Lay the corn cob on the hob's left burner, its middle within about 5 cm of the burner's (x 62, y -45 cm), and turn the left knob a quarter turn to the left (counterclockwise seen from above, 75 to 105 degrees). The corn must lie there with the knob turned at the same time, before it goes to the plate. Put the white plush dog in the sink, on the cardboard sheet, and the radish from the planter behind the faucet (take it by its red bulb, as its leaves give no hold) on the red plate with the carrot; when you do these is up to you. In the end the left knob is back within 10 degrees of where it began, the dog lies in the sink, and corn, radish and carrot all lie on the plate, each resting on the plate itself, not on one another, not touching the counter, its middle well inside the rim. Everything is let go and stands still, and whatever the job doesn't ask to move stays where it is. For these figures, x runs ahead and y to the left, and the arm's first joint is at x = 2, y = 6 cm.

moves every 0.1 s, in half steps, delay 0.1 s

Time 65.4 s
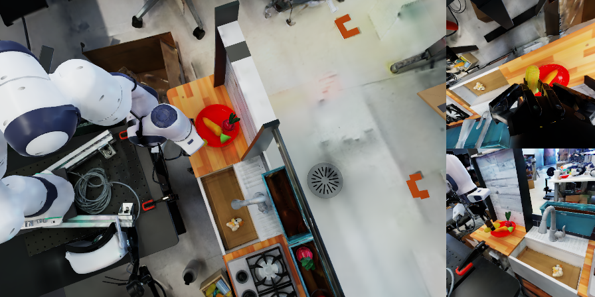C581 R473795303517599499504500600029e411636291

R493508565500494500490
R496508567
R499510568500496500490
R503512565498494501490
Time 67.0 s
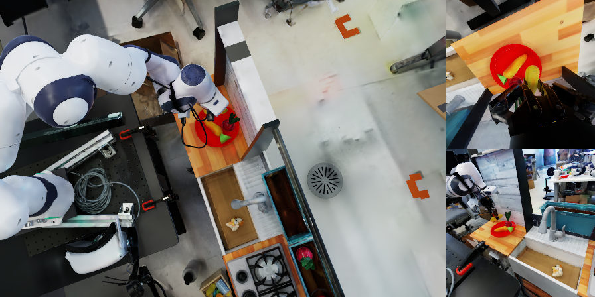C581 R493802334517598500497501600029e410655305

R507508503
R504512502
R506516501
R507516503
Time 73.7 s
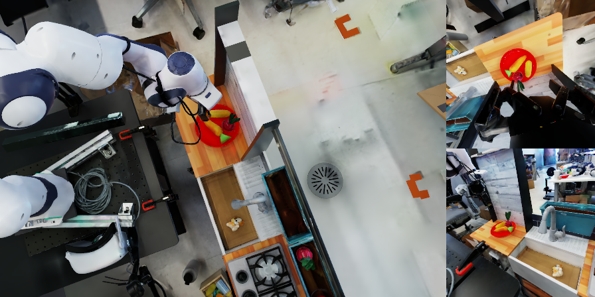C581 R486779333517599500495500600088e400635300

done
